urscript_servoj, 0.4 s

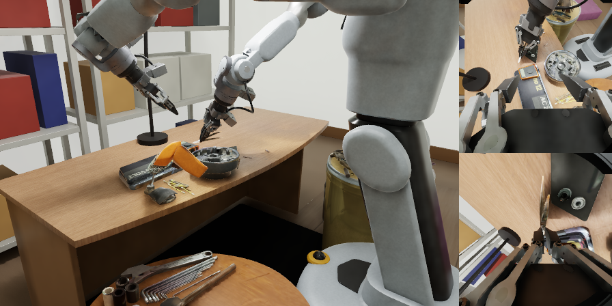R joints 25 82 -95 78 -77 36 -34, 592 35 52, 51 7 -86, -74 55 -39, 8. L joints 151 54 -94 -47 -58 -22 82, 563 199 193, -20 -64 -74, -95 30 0, 83. Camera -213 900 448, 58 -74 -35, -79 -62 1
servoj([0.4448, 1.4338, -1.6626, 1.3595, -1.3404, 0.6199, -0.5851]) # right
rq_move(233) # right
servoj([2.6375, 0.9392, -1.6427, -0.8207, -1.0202, -0.3792, 1.4389]) # left
rq_move(41) # left

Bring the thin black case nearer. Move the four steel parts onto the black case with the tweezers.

servoj([0.4351, 1.3954, -1.5968, 1.4221, -1.0532, 0.6112, -0.9641]) # right
rq_move(245) # right
rq_move(37) # left
